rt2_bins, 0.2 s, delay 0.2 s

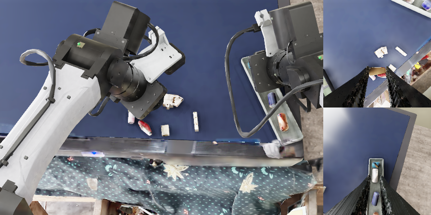R 517 -129 164, 59 19 -79, 29 -96 -1, 23. L 451 81 170, 30 -30 -91, -74 -67 -2, 39. Camera -15 21 940, 50 5 -87, 1 -100 -5

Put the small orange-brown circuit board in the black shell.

0 125 138 127 129 126 126 195 128 133 117 133 135 124 160
